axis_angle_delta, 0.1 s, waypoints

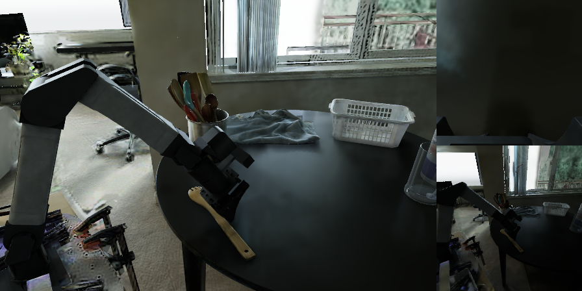R 421 -128 13, 58 -11 -81, -18 -98 0, 52. Camera 25 -575 518, 58 68 -46, 76 -65 -2

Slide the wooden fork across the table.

position: -1.8 0.5 -0.8; rotation: 0.15 0.79 0.59 3.3; gripper: 5.2
